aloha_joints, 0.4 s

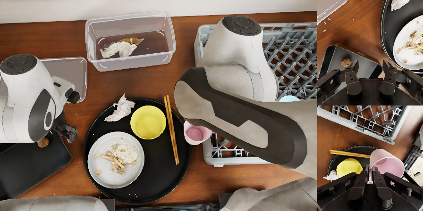R joints 20 -29 7 -166 21 129 37, 256 -79 198, -18 16 -97, -93 -34 11, 5. L joints 1 -18 14 -173 17 145 -17, 251 312 108, -18 5 -98, -49 -87 4, 54. Camera 24 28 889, 37 -2 -93, -5 -100 0
[0.011, -0.315, 0.249, -3.024, 0.301, 2.535, -0.300, 0.63, 0.343, -0.510, 0.122, -2.891, 0.364, 2.258, 0.643, 0.06]

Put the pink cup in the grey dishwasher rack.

[-0.201, -0.337, -0.009, -3.054, 0.065, 2.421, -0.850, 0.70, 0.143, -0.470, -0.068, -2.836, 0.174, 2.193, 0.411, 0.00]
